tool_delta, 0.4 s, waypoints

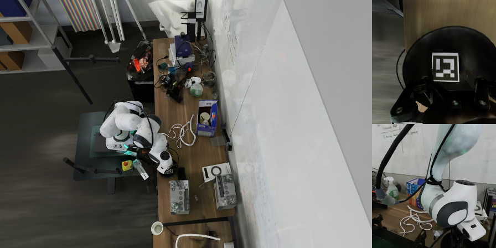R -159 2005 581, 2 100 -1, 99 -2 14, 73. Camera 2053, -1 89 45, 100 1 0

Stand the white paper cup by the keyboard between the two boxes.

R460459313502502490452
